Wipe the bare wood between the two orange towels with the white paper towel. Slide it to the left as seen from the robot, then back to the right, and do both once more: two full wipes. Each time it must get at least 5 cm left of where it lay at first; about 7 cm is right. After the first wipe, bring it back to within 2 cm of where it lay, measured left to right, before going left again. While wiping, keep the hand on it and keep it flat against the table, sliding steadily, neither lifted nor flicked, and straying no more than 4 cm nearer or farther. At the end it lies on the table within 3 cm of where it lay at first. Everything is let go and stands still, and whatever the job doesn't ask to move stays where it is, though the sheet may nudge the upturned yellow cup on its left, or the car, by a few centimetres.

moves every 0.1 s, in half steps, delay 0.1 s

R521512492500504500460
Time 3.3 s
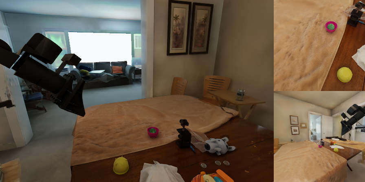C516 R450549356557565550566500425074

R544522486498510502460
R563540476497514505460
R571558475494516509462
R567564477494514511484
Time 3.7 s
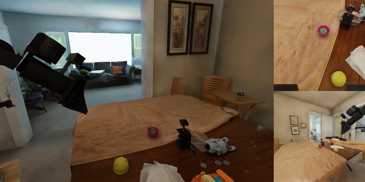C516 R458549354562563547560500420008

R565570478492512512500
R567572475494512511500
R563570476494512513500
R562574474492512514500
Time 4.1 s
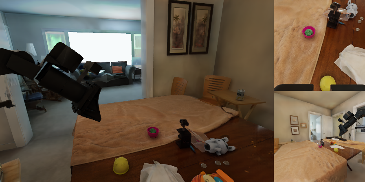C516 R470556350565564540552500415000

R563572476494512513500
R565564478496512509500
R565560478498512509500
R567562477498514509500
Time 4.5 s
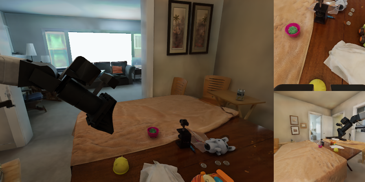C516 R480565346566568533545500411000

R565562478496514509500
R565568476496516511500
R564572474496518509500
R564570474498518509500
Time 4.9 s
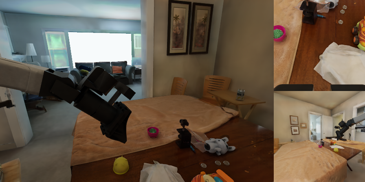C516 R491572343567569528539500408000

R562576470496520511500
R560576470496520509500
R556574471498518509500
R536560475498514509500
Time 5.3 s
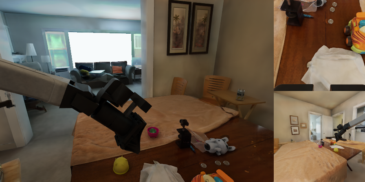C516 R501580340568570523531500405000

R530556478497510507500
R527550483497506505500
R528552485497506507500
R521556482498504509500
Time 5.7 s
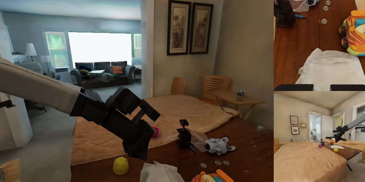C516 R507585338568570520528500404000

R517552483497504507500
R514548485497502507500
R512544488497502507500
R512544488497500507500
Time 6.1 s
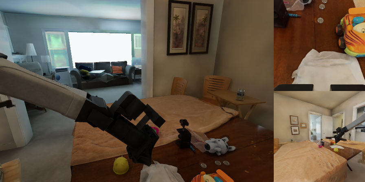C516 R509588337568570519526500404000

R512546488497500507500
R510544488497500507500
R506540489498500509500
R502536491497500507500
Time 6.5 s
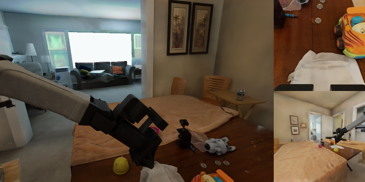C516 R511590336569570518526500403000

R500534492497500507500
R497534493498500509500
R497534493498500509500
R497534493497498507500
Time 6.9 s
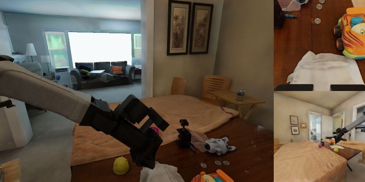C516 R512591336569570518525500403000

R497532493497498507500
R495522495
R496512499
R496506501
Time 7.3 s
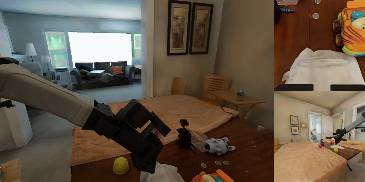C516 R512594335567572517525500403000

R496504501
R496504501
R496504501
R496504501
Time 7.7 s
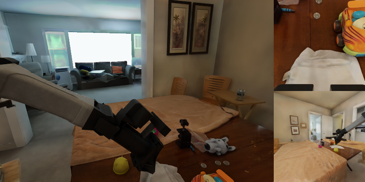C516 R512594335567572518526500403000

R498504500
R498504500
R496504501
R498504500
R498504500
R504520501
R511534504
R515540505
R511528502
R511516504
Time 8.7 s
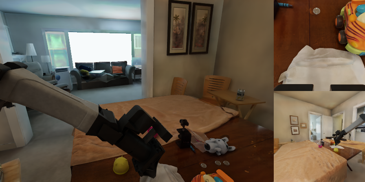C516 R513600335565574518526500403000

R513506504
R511508504
R509514502
R507516503
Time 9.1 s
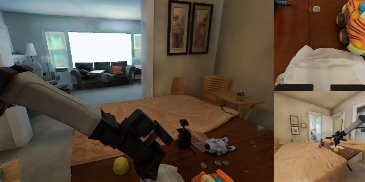C516 R514602336566573518526500403000

R504518501
R504516501
R502514500
R498514500
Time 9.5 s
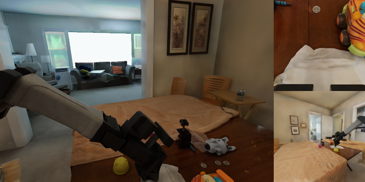C516 R515603336567572518526500403000

R496514499
R496514501
R496514499
R496514499
R496514499
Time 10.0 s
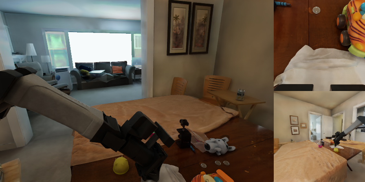C516 R515603336567572518526500403000

R494514499
R494514499
R494514499
R494512499
R494512499
R494512499
R493502507500498502500
R491492516500498500500
R483488538502492498500
R472484556502488498500
R458484579500482498500
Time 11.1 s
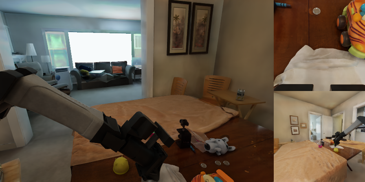C516 R516604337568571518526499403000

R444484600502476500500
R438484605502474502500
R441484597504476501500
R451484574505480503500
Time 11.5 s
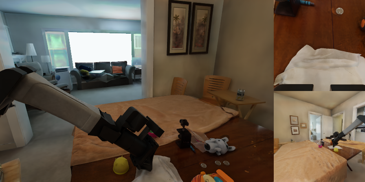C516 R510603348567570523534498406000

R458484559505484503500
R471490532505490503500
R480496514503494506500
R494498489503500506500
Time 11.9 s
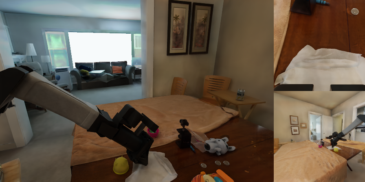C516 R508604353567570526538498408000

R508500468503506506500
R520498445503510506500
R532498423501518506500
R534498422498520502500
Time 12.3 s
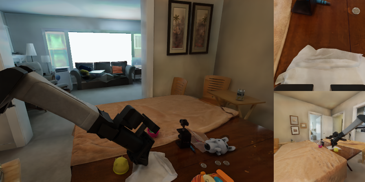C516 R508604352565570528539502408000

R541498415496522501500
R541498417496522501500
R537498424494520501500
R532498431494518501500
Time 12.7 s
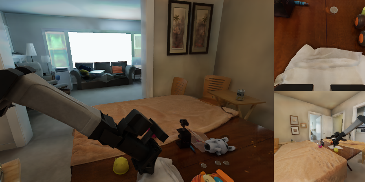C516 R513604342566571524532503405000

R519494460494512499500
R509488484493508497500
R496486511493500497500
R484484534495496497500
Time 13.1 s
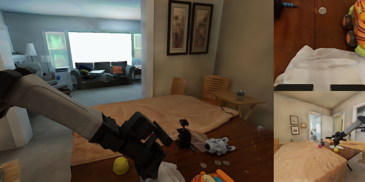C516 R515604338567571523529503404000

R472484554495490497500
R458484579496484499500
R458484577500482500500
R452484582502480500500
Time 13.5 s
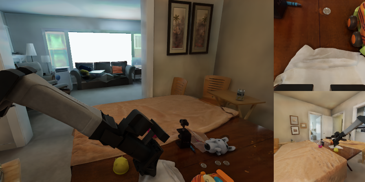C516 R513604343568570521530499405000

R449484577502480502500
R452484568502482502500
R455484563504482501500
R469490538503488504500
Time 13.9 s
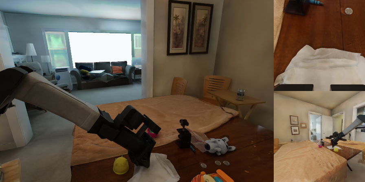C516 R509604351567570525537498407000

R481496516503494506500
R496498491503500506500
R509498470503506506500
R521498447503510506500
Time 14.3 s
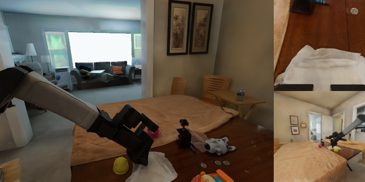C516 R508604352566570526538498408000

R535498424501518504500
R533498427498518502500
R538498422496520501500
R539498424496520501500
